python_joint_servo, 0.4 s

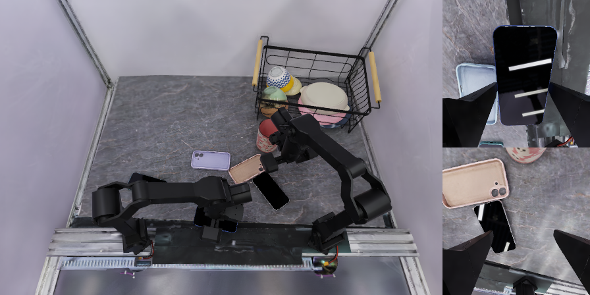R joints -37 88 67 -68 1 5, 238 -199 108, 1 -1 -100, 33 -94 1, 86. L joints -24 93 61 -58 1 26, 69 43 63, -1 1 -100, -98 19 1, 68. Camera -165 3 949, 49 2 -87, 1 -100 -2
right.servo_j([-0.647, 1.532, 1.162, -1.193, 0.011, 0.084])
right.gripper.move(0.086)
left.servo_j([-0.415, 1.629, 1.063, -1.014, 0.010, 0.448])
left.gripper.move(0.068)

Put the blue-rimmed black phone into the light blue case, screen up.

left.servo_j([-0.045, 1.570, 0.957, -0.973, -0.005, 0.907])
left.gripper.move(0.060)
